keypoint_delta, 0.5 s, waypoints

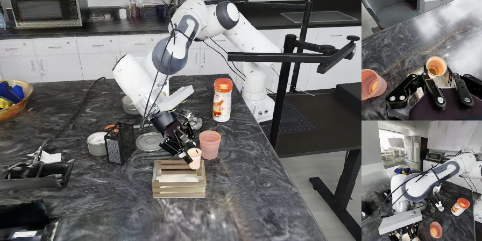R 30 563 748, 61 71 -36, -49 -2 -87, 41. Camera 685, 0 51 86, 100 1 0

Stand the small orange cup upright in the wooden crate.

R501528498498500500502502508
